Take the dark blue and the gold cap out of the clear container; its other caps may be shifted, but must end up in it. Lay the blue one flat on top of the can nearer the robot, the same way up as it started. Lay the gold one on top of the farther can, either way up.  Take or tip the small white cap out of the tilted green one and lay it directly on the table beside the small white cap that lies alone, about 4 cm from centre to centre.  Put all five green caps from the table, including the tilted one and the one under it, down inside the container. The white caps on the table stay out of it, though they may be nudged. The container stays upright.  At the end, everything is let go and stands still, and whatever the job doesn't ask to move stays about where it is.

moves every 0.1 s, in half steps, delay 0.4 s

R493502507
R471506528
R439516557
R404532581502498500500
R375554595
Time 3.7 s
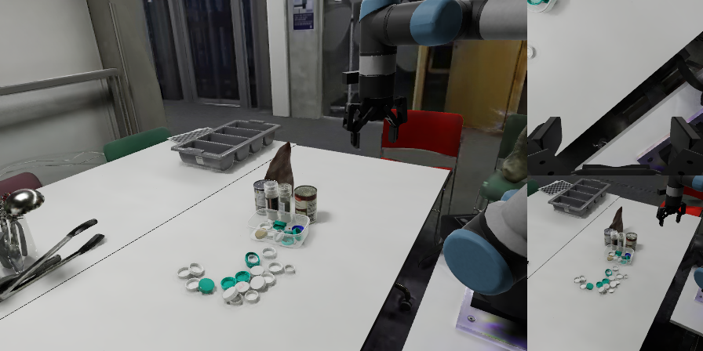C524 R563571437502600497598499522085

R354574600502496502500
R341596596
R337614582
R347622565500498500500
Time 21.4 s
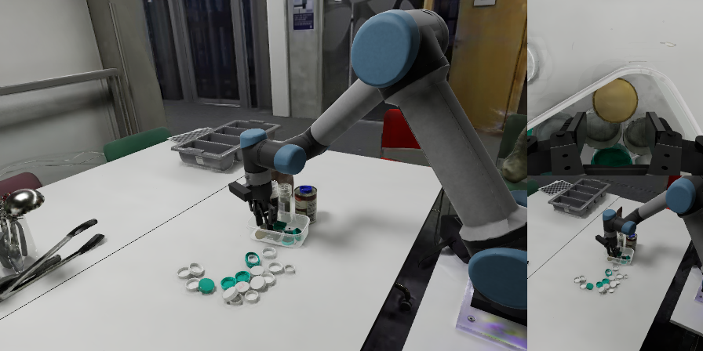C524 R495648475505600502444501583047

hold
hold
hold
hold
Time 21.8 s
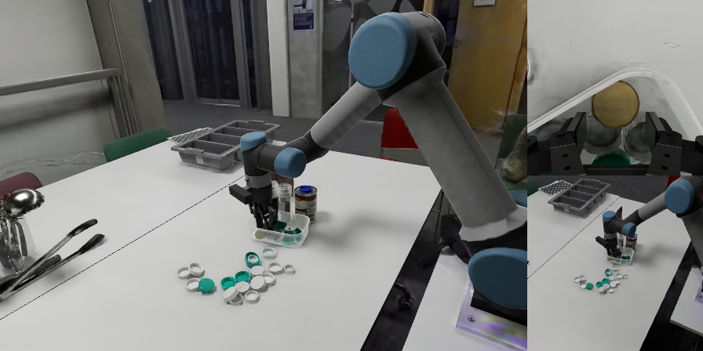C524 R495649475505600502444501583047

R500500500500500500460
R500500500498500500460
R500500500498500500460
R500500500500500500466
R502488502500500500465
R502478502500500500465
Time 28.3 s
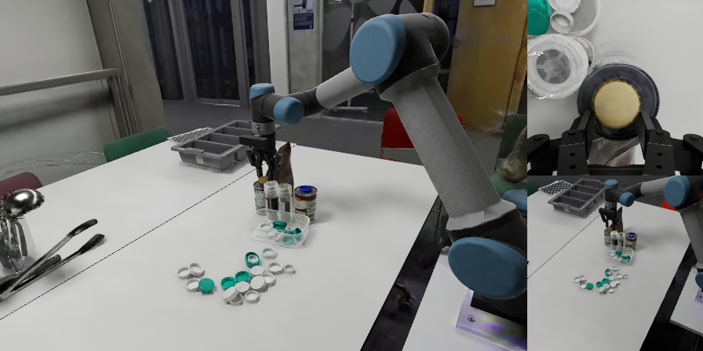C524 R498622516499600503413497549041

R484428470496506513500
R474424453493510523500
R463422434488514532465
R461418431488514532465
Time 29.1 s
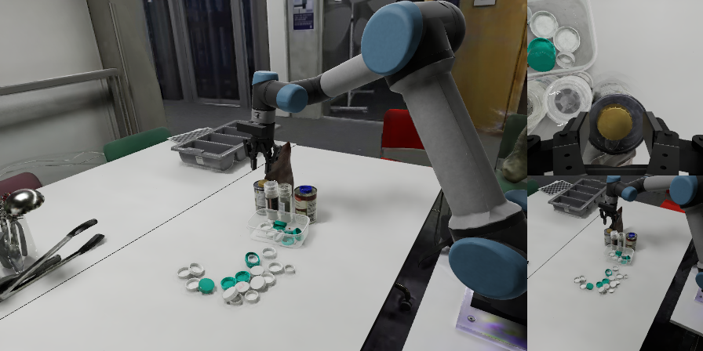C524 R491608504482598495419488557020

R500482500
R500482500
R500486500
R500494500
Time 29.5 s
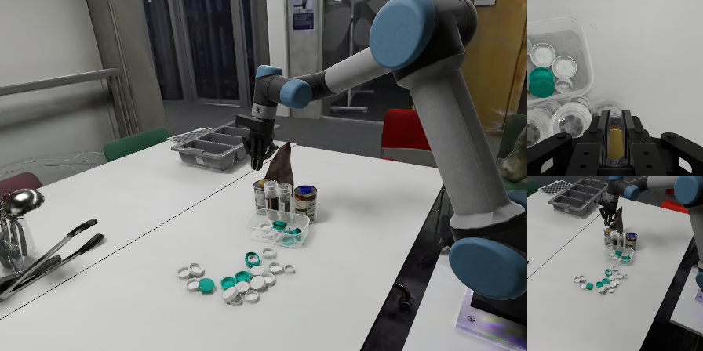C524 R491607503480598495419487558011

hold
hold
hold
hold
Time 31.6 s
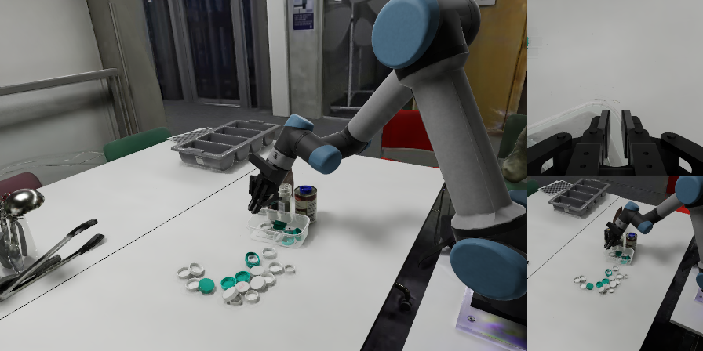C524 R488633471446583492440468574011

R521510418488502514500
R518506437491502509500
R513508460495502505500
R508508481
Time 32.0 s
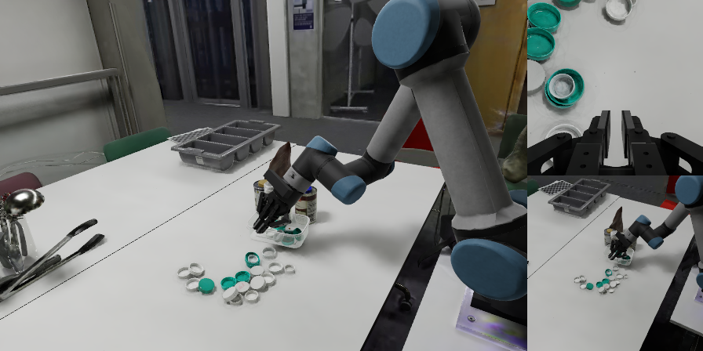C524 R492636452434574489448466578011

R501508494
R500508498
R500508498
R500508498
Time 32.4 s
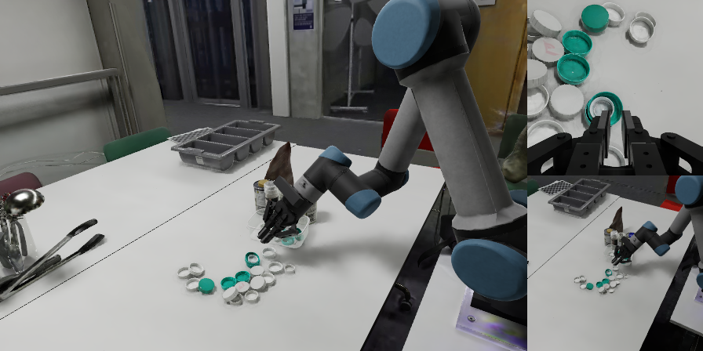C524 R494635443430570487451465580011

R500508498
R500508500
R500506500
R500504500
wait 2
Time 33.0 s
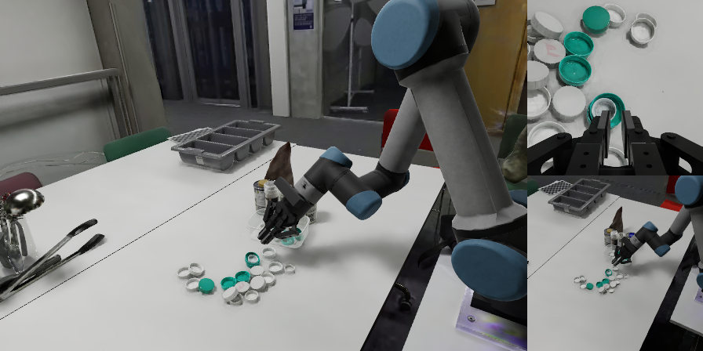C524 R494636443430570487451466580011

R492508497
R483516494498502500500
R475520491498504502500
R475522491
R479516495498504502500
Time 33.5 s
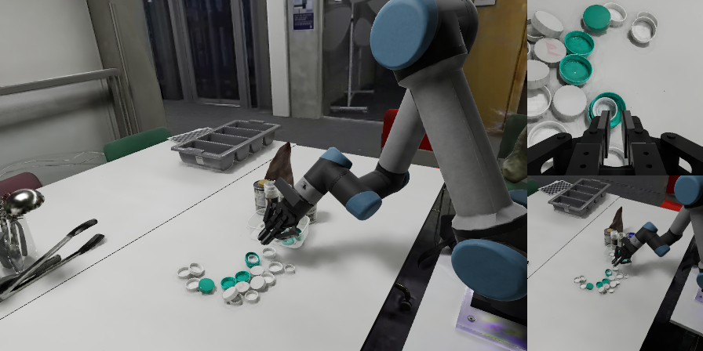C524 R494636443430570487451466580011

R481518494
R479520495498504500500
R475524493
R483516496498502502500
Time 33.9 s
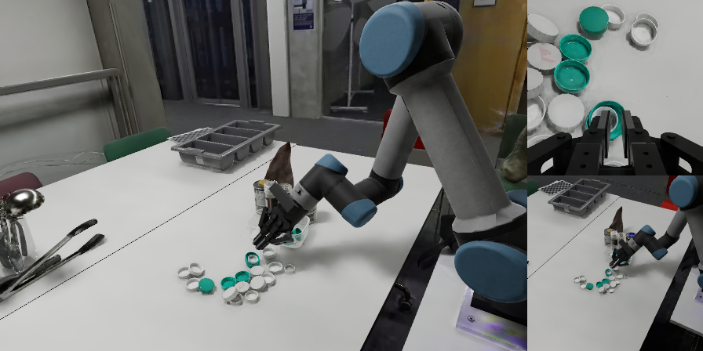C524 R489640442429569487453467582011

R490514501
R494516503
R495518505
R496514503
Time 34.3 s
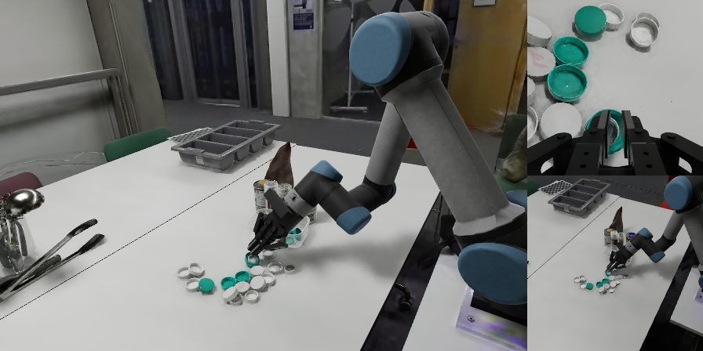C524 R486643441429569488454467583011

R500506502
hold
hold
hold
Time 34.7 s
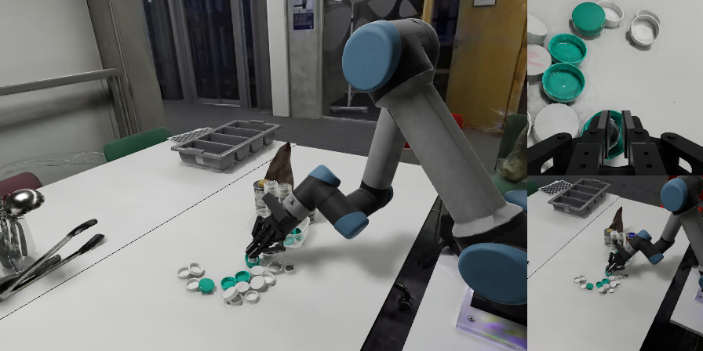C524 R485646441428568487454467583011

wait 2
R500500500502500498489
R500500500502500498489
R500498500500500500491
hold
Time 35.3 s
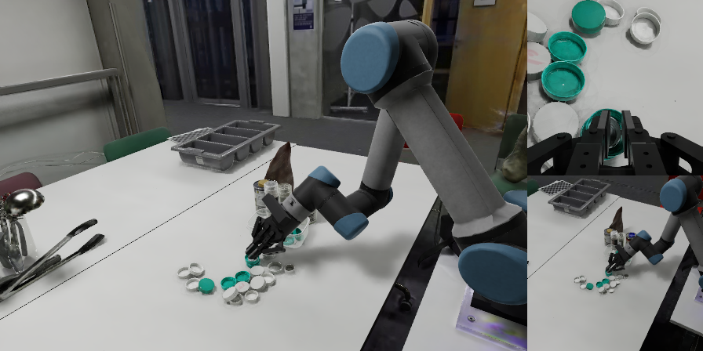C524 R485646441428568487454467583011

R504488497
R509478495
R521452493497500494497
R529432492495500491497
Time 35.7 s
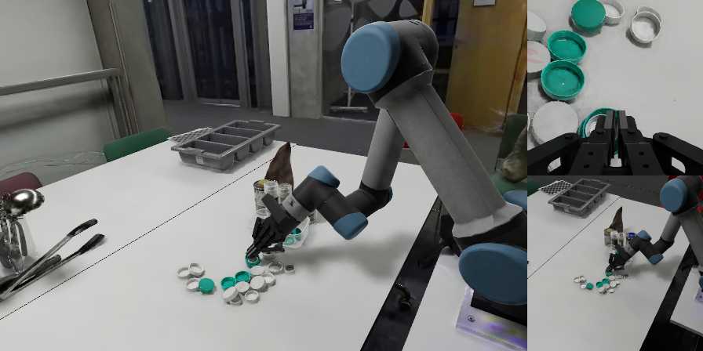C524 R485646441428568488454467583002

R520444497495500493497
R508470501
R498490502
R500492502
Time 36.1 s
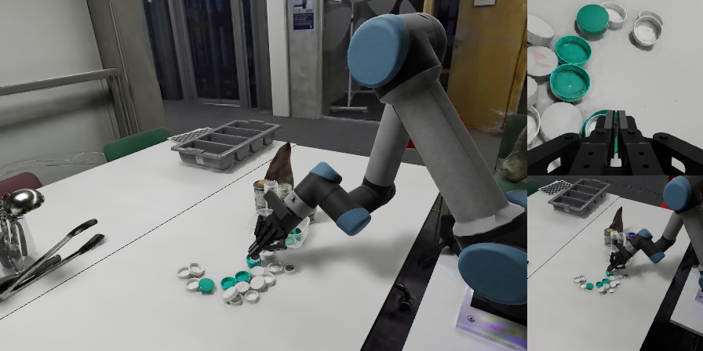C524 R489639440431571486453472584002

R498492502
R498492502
R498492500
R498494500
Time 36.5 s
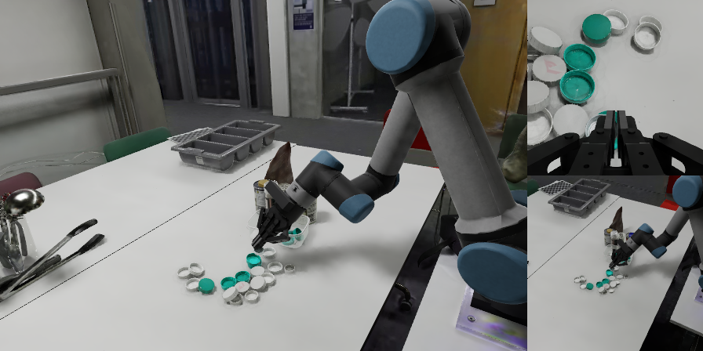C524 R490638440432572485453473584002

R500496500
hold
hold
R512502502500500498497
R545508508497500490497
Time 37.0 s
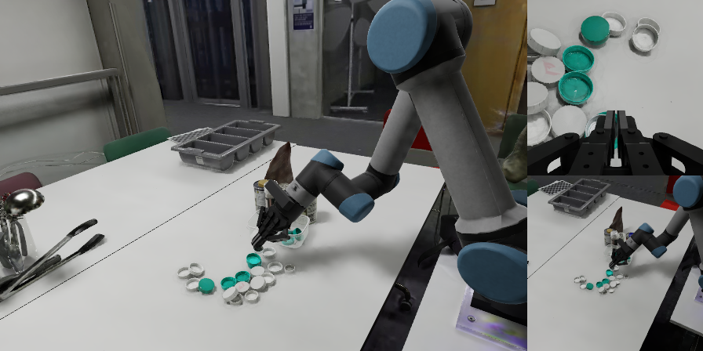C524 R489637440432571485453472584002

R588514510494500483497
R622518506489498475497
R632520495485498476497
R617516484483498480497
R580510483488498487497
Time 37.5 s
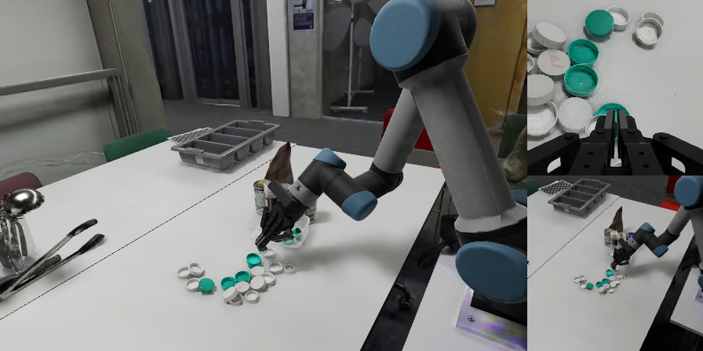C524 R499638441437576483451478584002

R537504491495498495497
R512502496
hold
hold
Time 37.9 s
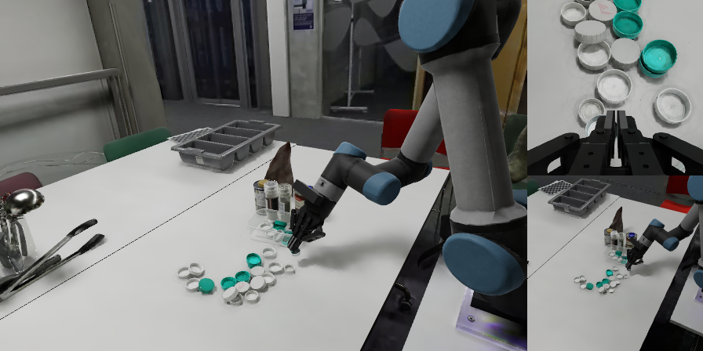C524 R517641439445580476448491585002

hold
hold
R500514500
R500526500
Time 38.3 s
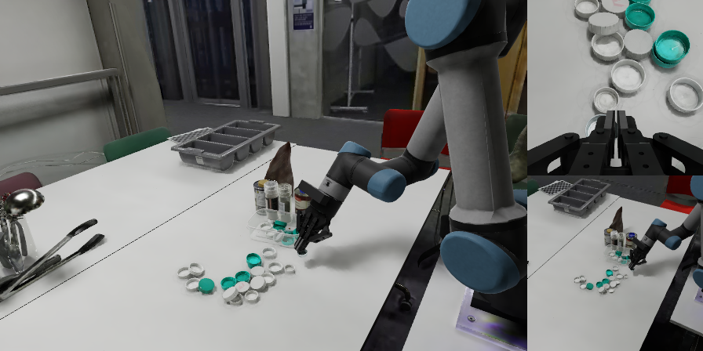C524 R518641438446580475448491585002

R500536498
R499538496
R499538496
R501530496
R501522496
R503514496
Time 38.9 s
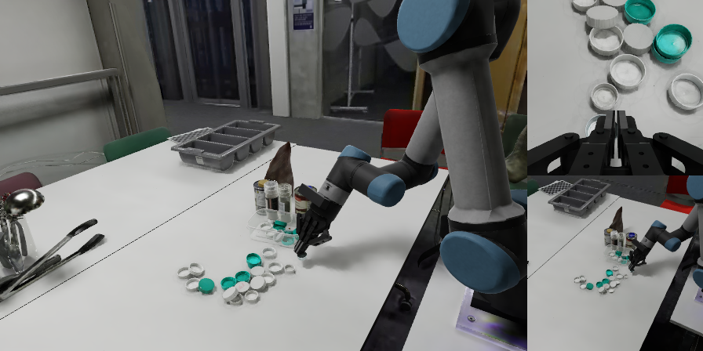C524 R518645439445580476448490585002

R501512496
R501510496
R501510496
R501508496498500498514
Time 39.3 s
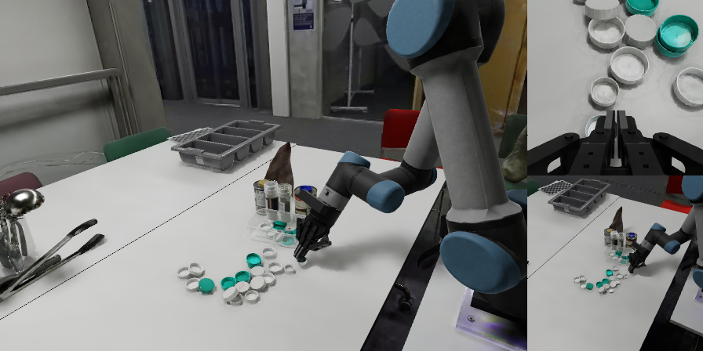C524 R518648439445580476448490585002

R501508496498500498508
R502506498498500498508
R502504498
R498476498
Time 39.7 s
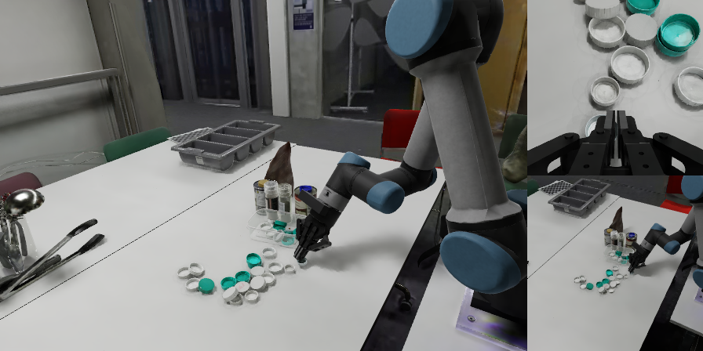C524 R518648438446580476448490585003

R496450499
R475432493501512494500
R456432486500522488500
R433432479500530484537
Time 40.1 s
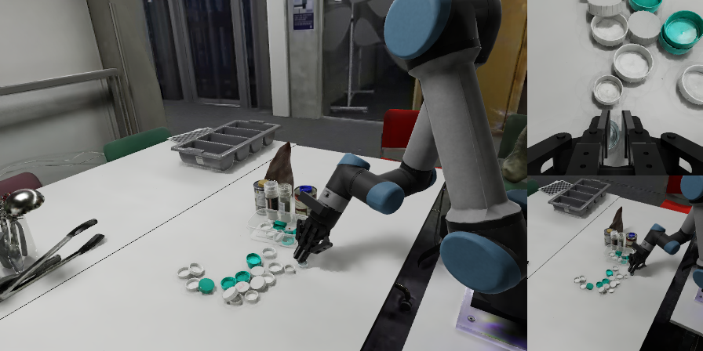C524 R518649438446580475448492585011

R426428476498530484537
R450450485501520490535
R477472493501510496522
R498490502502500502510
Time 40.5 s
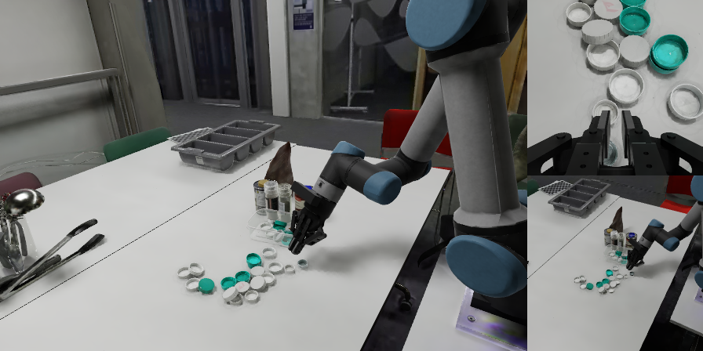C524 R510636435450584481459497591020

R498488502
R498490502
R498490500
R498494500
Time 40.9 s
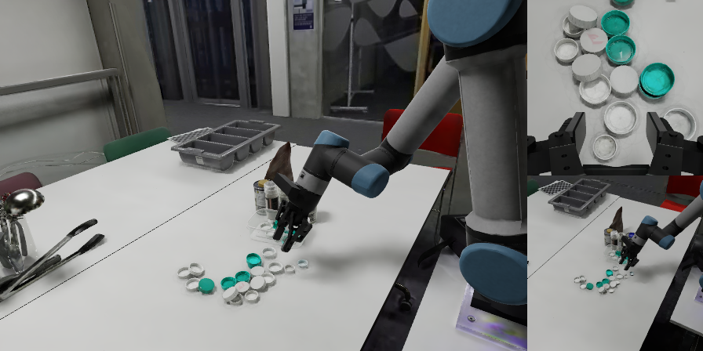C524 R506633433452586484465498594048

R500494500
hold
hold
hold
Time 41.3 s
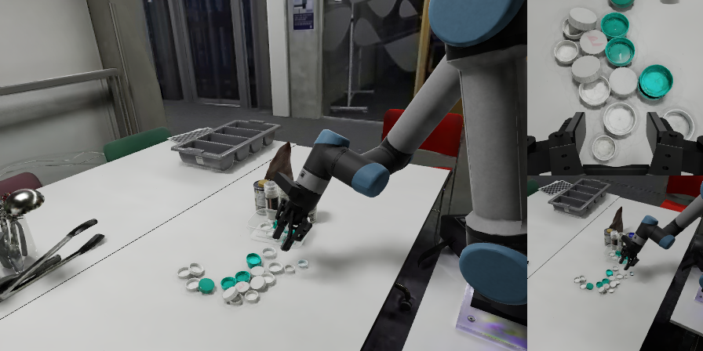C524 R506632433452586484465498594049

hold
R498502502500502498500
R495504505497506494500
R489510508494514489500
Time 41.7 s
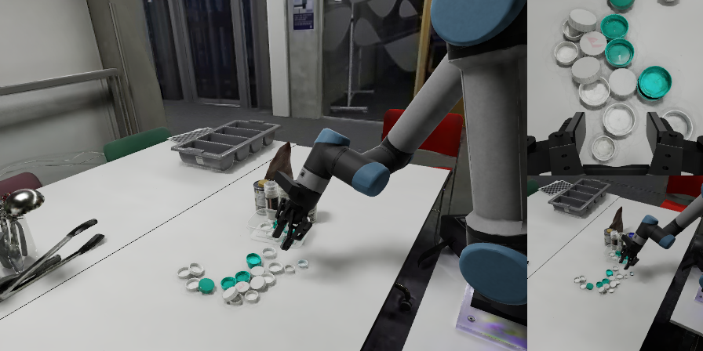C524 R506631433452586484465498594049

R483516510489520481500
R478522513487528476500
R474524516486532472500
R472528516488538469500
R468528516490542467500
R466528515491544465500
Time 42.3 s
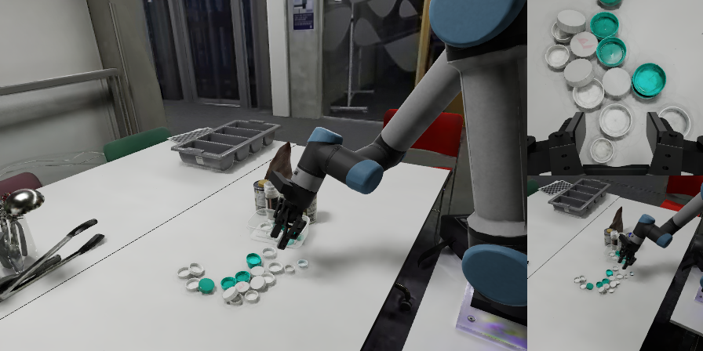C524 R503632435458589485476505597049

R465524513495546464500
R467522508498544466500
R467520506502544469500
R468518504502542471500
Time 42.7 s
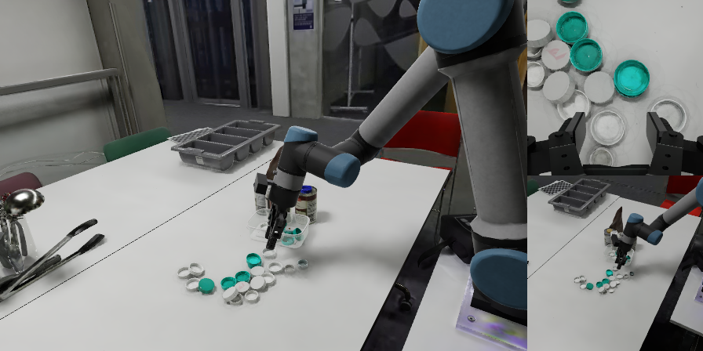C524 R496635439474596489506513599049

R470516504505538475500
R474514503505534479500
R478514501506526483500
R484514500504520485500
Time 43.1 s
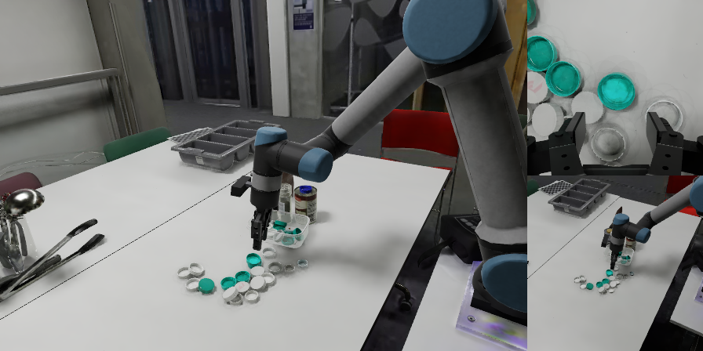C524 R490637440489599495535508593049

R492514497503512490500
R498514498501506494500
R502514498
R502514500
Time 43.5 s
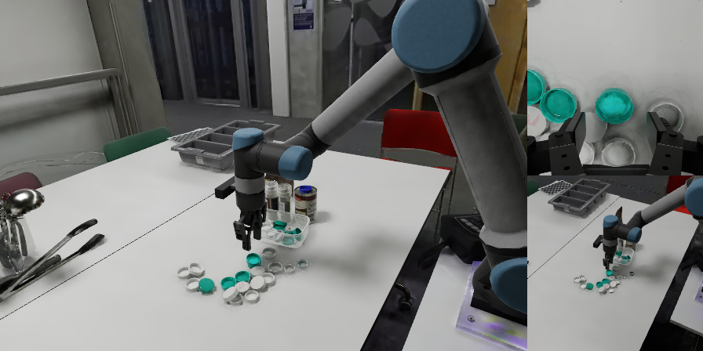C524 R486637441498600500550501587049

R500514500
R502514500
R500508500
R502504498
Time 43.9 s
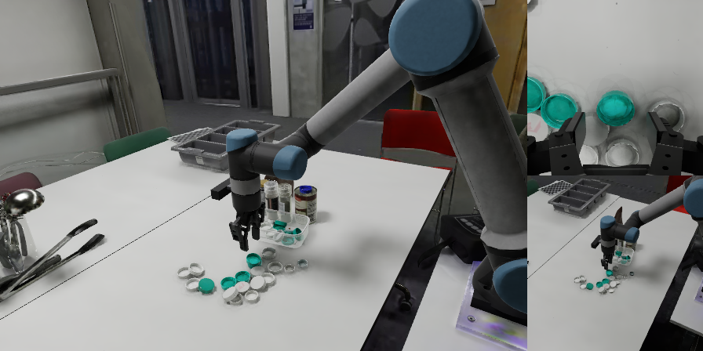C524 R486637441499600500551500586049

hold
hold
hold
hold
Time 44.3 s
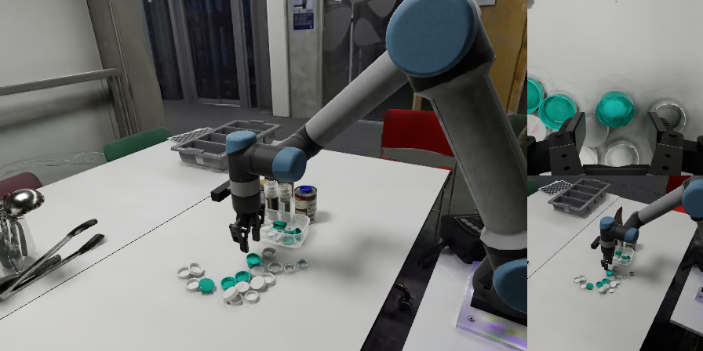C524 R486638441500600500551500586049

R500512500
R500524500
R500534500
R500534500
R502534500
R502532498
R502534498
R500534500
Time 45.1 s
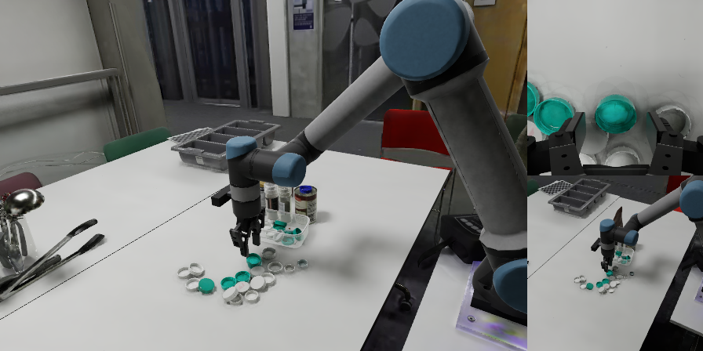C524 R486644441500600500551500586049

R502534500
R502524500
R502514500
R502506500
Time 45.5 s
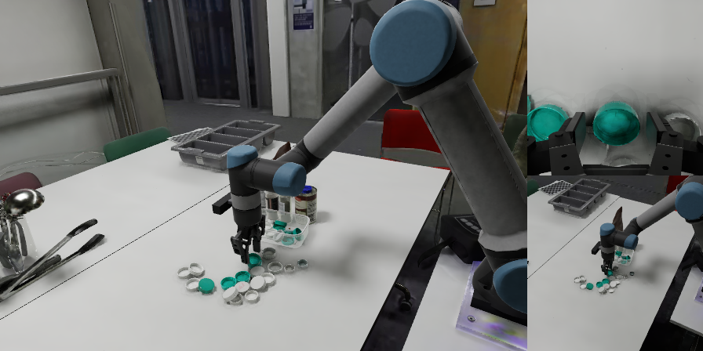C524 R486649441500600500551500586049

hold
hold
hold
hold
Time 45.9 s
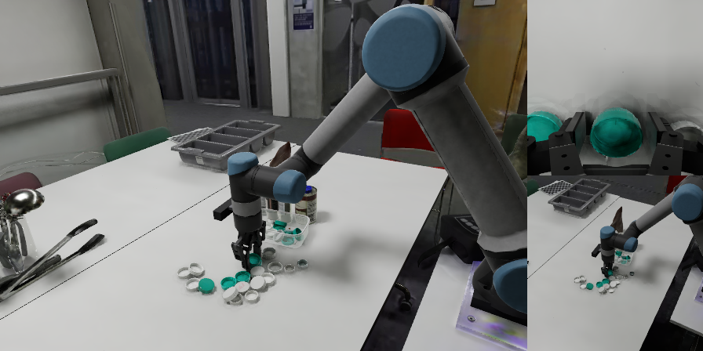C524 R486652440500600500551500586049

hold
R500500500500502500460
R500500500500502500460
R500500500500502500460
R500496500500500500464
R500484500500500500464
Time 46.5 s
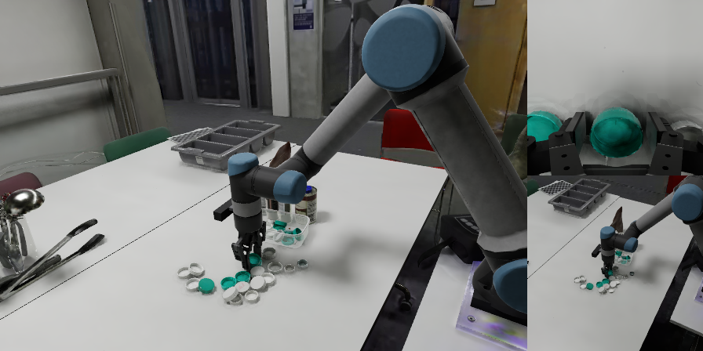C524 R486652440500600500551500586046

R500472500500500500464
R502452514500496500490
R502436530500494502490
R507426554500480502490
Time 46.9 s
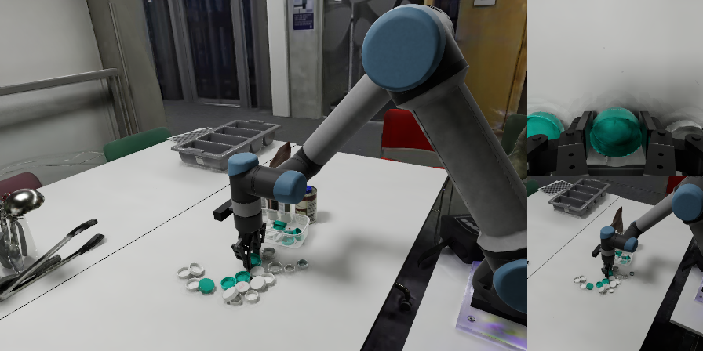C524 R486652440500600500552500585036

R509422565503470504490
R511416581503460504490
R514412589503460504490
R514412591500462502490
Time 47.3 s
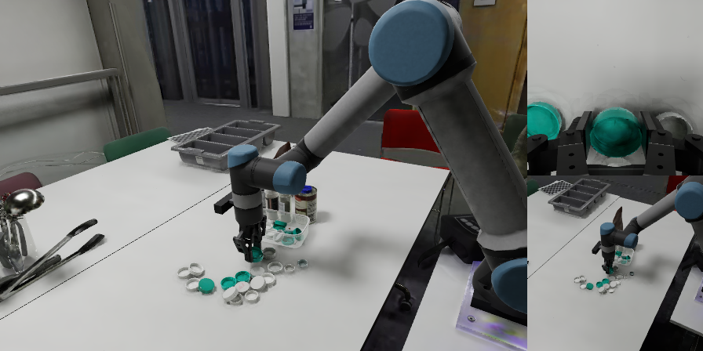C524 R488645444502600499548500587036

R514416587501464504490
R507440556503478504490
R501462526503490504490
R496478503
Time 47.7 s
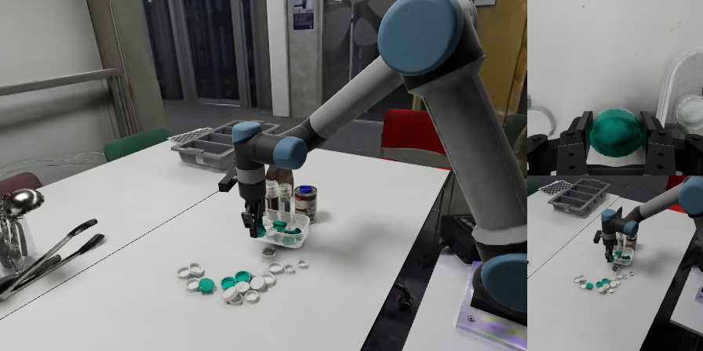C524 R491633459502600499525501597036

R496480503
R496480503
R496480503
R496486501
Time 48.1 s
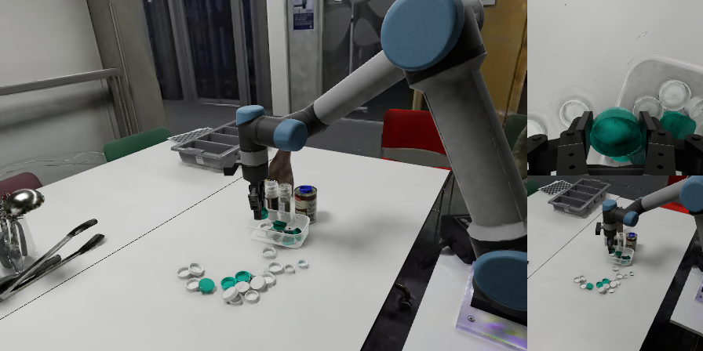C524 R492628465501600499516501599036

R498492500
R498496500
hold
hold
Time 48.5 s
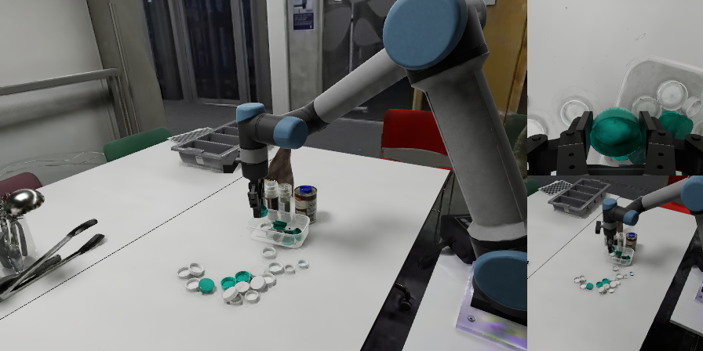C524 R492626465500600500516500599036

hold
R501508506500496500490
R503528522500482500490
R506554542500466500490
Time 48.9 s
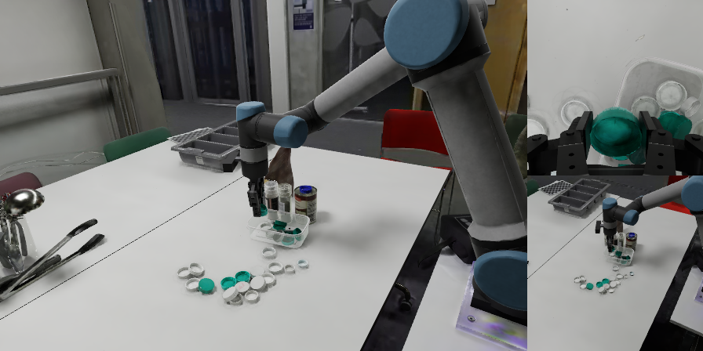C524 R492626466500600500516500599036

R511580555500452498490
R514590559500450498490
R517586550498454498490
R513566535498468498490
R508540515498484498490
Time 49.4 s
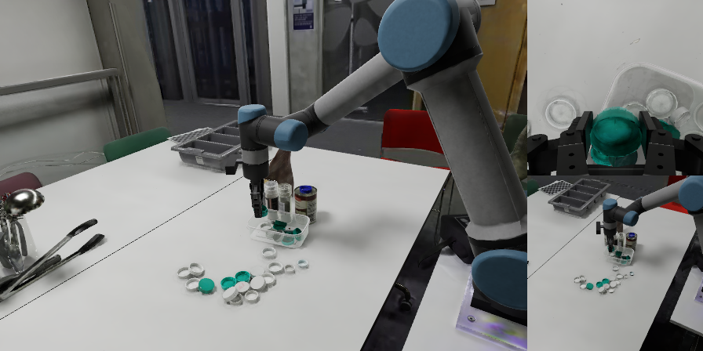C524 R492632472499600500498500600036

R504524503
R504518499
R504518499
R504518499
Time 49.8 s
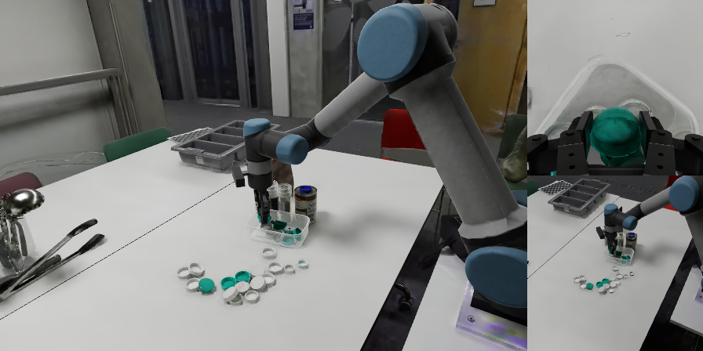C524 R494641479499600500476499597036

R504518499
R504514499
R502508500
R502504500
hold
